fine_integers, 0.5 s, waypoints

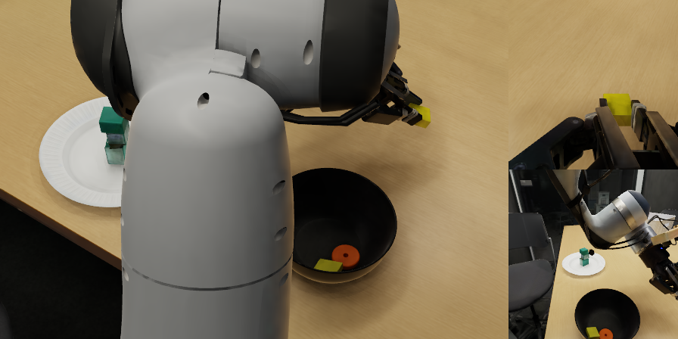R 513 -372 87, -23 -76 -61, -95 31 -4, 27. Camera -187 2 856, 63 -13 -77, -20 -98 0
51304,-37164,8674,13452,-18982,7022,2714

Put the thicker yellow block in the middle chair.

53751,-40125,4368,12523,-16331,8413,2
